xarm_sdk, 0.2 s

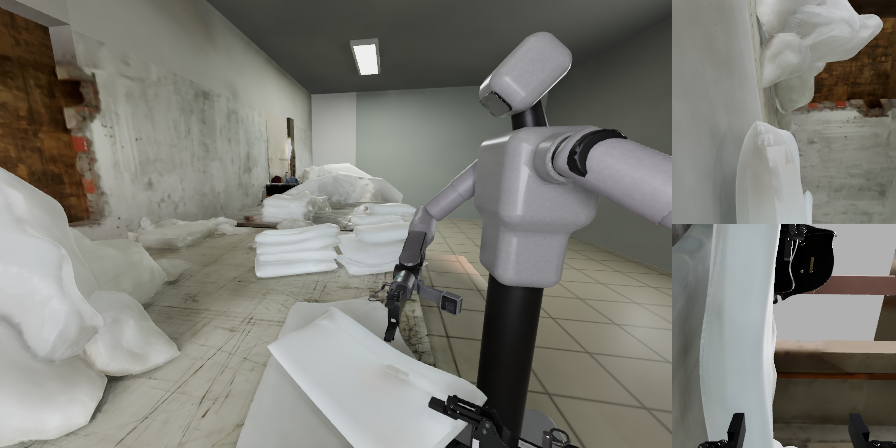R 336 262 112, 24 97 -2, 1 1 100, 70. L 265 455 77, 90 -44 -5, 5 -3 100, 46. Camera 350 794 426, 18 -96 -20, -98 -18 0
right.set_servo_cartesian([336.1, 262.0, 112.0, 91.0, -0.4, 166.4])
right.set_gripper_position(848)
left.set_servo_cartesian([265.4, 454.9, 76.6, 93.1, -0.1, 63.7])
left.set_gripper_position(554)

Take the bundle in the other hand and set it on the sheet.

right.set_servo_cartesian([341.9, 250.9, 112.0, 92.5, -0.7, 165.4])
right.set_gripper_position(850)
left.set_servo_cartesian([266.6, 455.6, 65.0, 94.2, -0.2, 63.7])
left.set_gripper_position(383)
